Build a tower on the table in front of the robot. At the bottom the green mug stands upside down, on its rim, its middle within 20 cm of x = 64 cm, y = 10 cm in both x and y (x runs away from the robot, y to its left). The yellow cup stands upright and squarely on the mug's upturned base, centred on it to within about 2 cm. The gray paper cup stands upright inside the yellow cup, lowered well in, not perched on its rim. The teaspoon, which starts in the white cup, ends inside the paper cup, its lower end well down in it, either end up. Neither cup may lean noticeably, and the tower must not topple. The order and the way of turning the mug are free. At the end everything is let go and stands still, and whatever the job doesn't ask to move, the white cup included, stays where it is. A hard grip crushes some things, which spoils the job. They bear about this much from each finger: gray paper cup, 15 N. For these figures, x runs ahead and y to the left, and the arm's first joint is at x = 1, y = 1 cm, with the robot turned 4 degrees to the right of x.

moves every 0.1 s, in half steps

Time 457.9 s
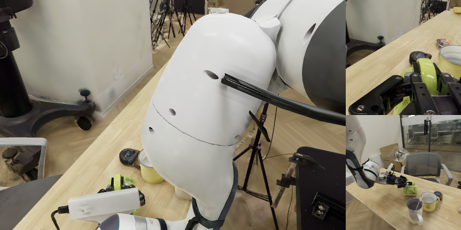C536 R461635361484521596599498516017e536520311

R476512498508498506490
R478508498508498506490
R481508498509498505490
R483508499509498505490
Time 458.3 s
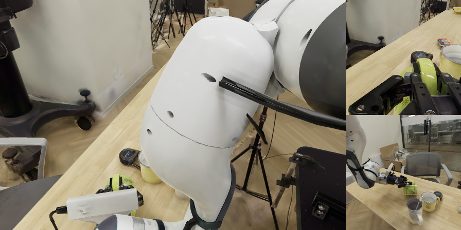C536 R460635361484521597599499516017e535521311

R484510497509498505490
R486510499507498503490
R488510498
R493504499
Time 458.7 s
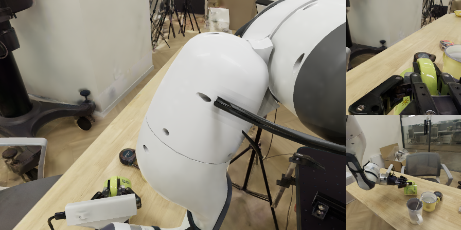C536 R459637361483517597599499517017e534524309

hold
R500496503
R502496504
R503496503
